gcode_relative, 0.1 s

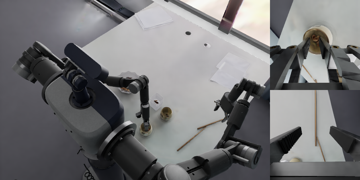R 628 -340 88, 0 1 -100, -41 -91 -1, 74. L 277 -71 51, -21 -30 -93, 60 71 -37, 25. Camera -158 -403 1240, 41 40 -82, 70 -71 0

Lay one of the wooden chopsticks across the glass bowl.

T1 G91 G1 X0.0 Y0.0 Z0.0 A0.0 B0.0 C0.0 S74.8
T2 G91 G1 X1.4 Y1.5 Z4.9 A0.0 B0.0 C0.0 S32.8
